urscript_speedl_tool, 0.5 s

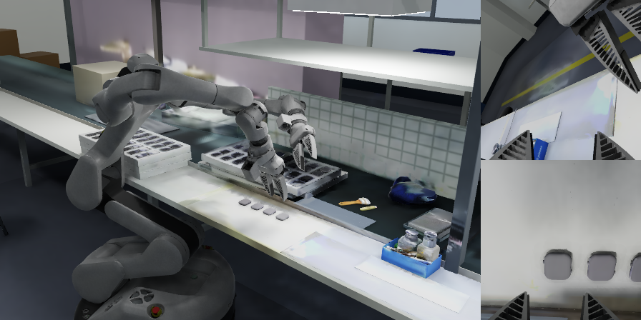R 129 707 1592, 29 90 31, -73 0 68, 46. L 235 613 1663, 8 37 -92, -56 78 26, 54. Camera 810, 0 34 94, 100 0 0

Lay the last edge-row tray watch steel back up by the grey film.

speedl(in_tool([0.000, 0.000, -0.001, 0.00, 0.00, 0.00]), a=5) # right
rq_move(155) # right
speedl(in_tool([0.000, 0.000, 0.000, 0.00, 0.00, 0.00]), a=5) # left
rq_move(138) # left
